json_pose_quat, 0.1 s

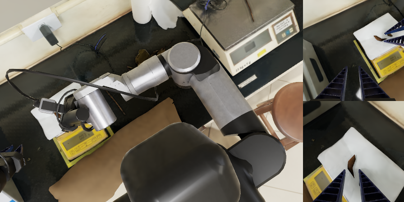R 429 162 102, 39 48 -78, 77 -64 -1, 31. L 391 321 175, 54 -29 -79, -47 -88 0, 27. Camera 105 2 1014, 21 -14 -97, -54 -84 0
{"right": {"position": [0.429, 0.162, 0.102], "rotation": [0.144, -0.856, -0.398, -0.298], "gripper": 0.031}, "left": {"position": [0.391, 0.321, 0.175], "rotation": [0.082, 0.917, -0.230, 0.316], "gripper": 0.027}}

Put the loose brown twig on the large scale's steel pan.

{"right": {"position": [0.425, 0.127, 0.124], "rotation": [0.123, -0.883, -0.339, -0.302], "gripper": 0.022}}
